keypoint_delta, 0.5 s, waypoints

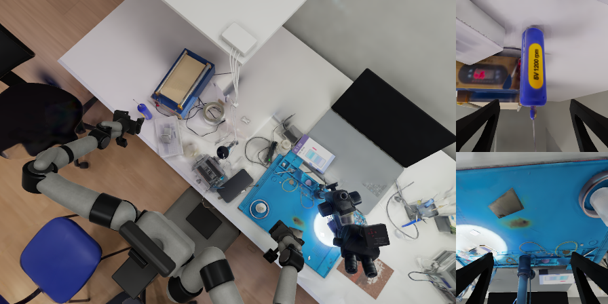R 234 1274 -54, 21 95 23, -74 0 67, 79. L -409 1292 438, 25 74 62, -93 -1 37, 74. Camera 1433, 0 98 21, 100 0 0

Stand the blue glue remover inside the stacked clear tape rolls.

R500500500504500497497500503 L521529545506500498496500501
